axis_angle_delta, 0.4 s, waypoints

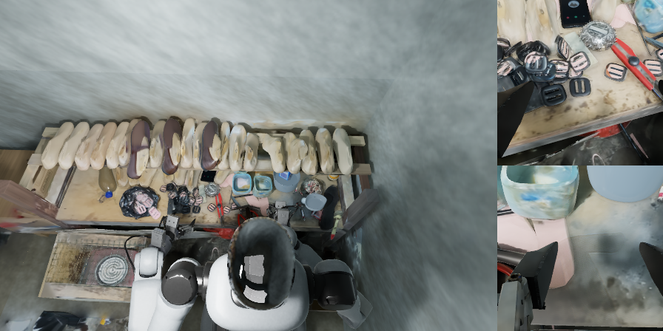R 387 -102 105, 71 1 -70, 1 -100 0, 68. L 304 324 167, 79 -23 -57, -27 -96 1, 98. Camera -82 22 1340, 49 2 -87, 3 -100 0

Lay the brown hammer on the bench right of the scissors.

right position: -2.1 10.3 -1.4; rotation: -0.08 0.63 0.77 11.4; gripper: 6.1
